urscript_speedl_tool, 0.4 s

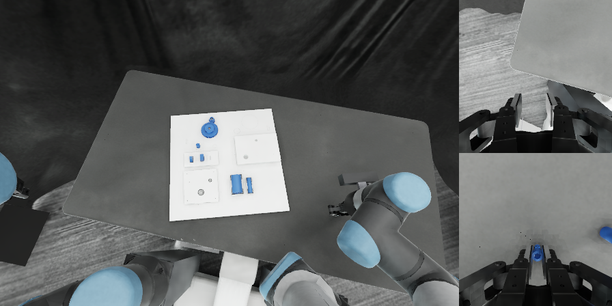R 338 721 96, -1 100 0, 100 1 8, 11. L -468 490 105, 0 100 0, 100 0 9, 29. Camera 758, 0 93 37, 100 0 0

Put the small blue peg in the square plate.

speedl(in_tool([0.000, 0.000, -0.030, -0.01, 0.00, 0.00]), a=5) # right
rq_move(255) # right
speedl(in_tool([0.000, 0.000, 0.000, 0.00, 0.00, 0.00]), a=5) # left
rq_move(168) # left
